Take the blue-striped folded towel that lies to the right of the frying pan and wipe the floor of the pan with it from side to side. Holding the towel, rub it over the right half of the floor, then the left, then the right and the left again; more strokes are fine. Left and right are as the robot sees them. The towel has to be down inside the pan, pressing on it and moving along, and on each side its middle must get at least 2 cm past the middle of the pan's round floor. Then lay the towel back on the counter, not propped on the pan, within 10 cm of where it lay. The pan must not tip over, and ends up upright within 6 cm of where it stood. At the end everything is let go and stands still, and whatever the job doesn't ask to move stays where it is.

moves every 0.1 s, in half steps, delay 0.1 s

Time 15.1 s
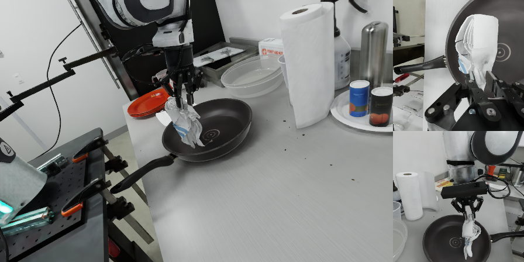C531 R469572401476596487581527552024e422423358

R567558542499498494490
R556548536
R554554534
R556560534
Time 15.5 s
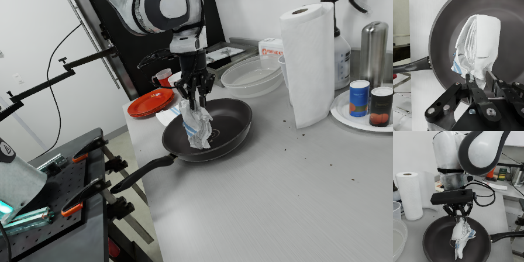C531 R477579406477597488581526553023e429431362

R558564533
R549554529
R539554523
R530548517494500499490
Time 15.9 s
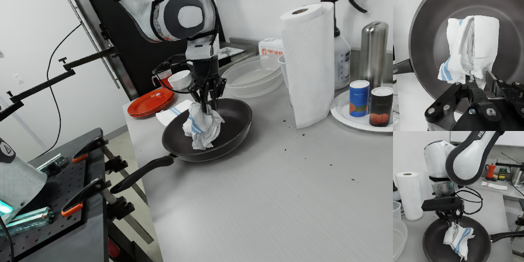C531 R484587411478597489581525553023e434440365

R525544511494500499490
R520538508494500499490
R518532507
R513522506
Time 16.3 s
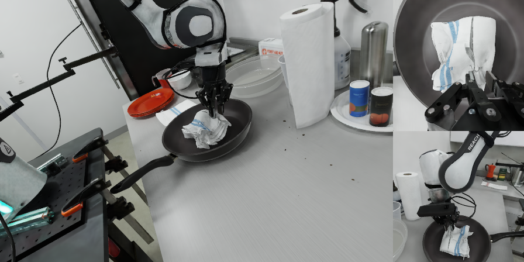C531 R487594413477597488581526553023e437447367

R509518502
R506516501
R504516501
R504518499
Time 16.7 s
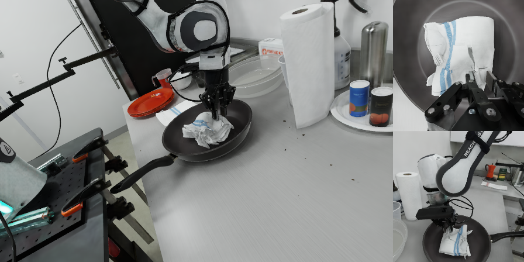C531 R489597414477597488581526552023e438451368

R504518499
R502514500
R502508500
R502504498
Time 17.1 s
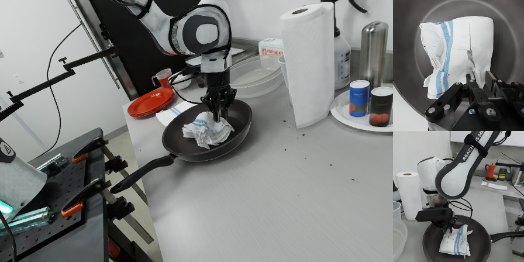C531 R489599414477596488581526552021e439452369

hold
hold
hold
hold
